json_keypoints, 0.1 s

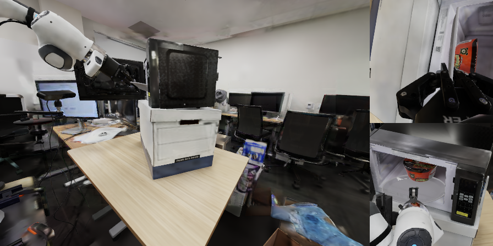R 525 -9 411, 86 -9 -51, 50 -11 86, 9. Camera 127 -601 388, 80 55 -24, 58 -82 5
{"arm": {"points": [422.3, 1.4, 471.8, 518.0, -7.4, 398.4, 532.4, -10.5, 423.4]}}

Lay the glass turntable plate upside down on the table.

{"arm": {"points": [432.1, 11.7, 503.5, 525.4, 0.1, 428.3, 536.3, -3.6, 445.1]}}
